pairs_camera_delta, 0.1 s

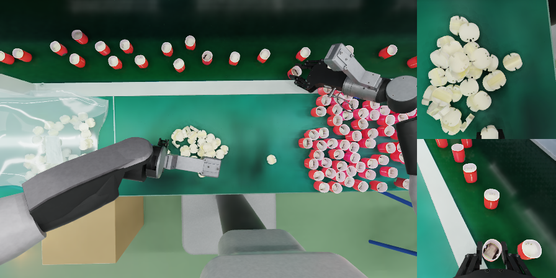R 253 -191 700, -66 -37 66, 49 -87 0, 28. L -125 44 707, -2 1 100, -16 99 -1, 25. Camera 731, 1 0 -100

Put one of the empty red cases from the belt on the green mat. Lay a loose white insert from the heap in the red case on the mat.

R: position x=+0 y=-1 z=-24 rotation rx=+0.3 ry=+0.0 rz=-0.1 grip=-11 | L: position x=-1 y=-3 z=-27 rotation rx=+0.5 ry=+0.0 rz=-0.4 grip=-11
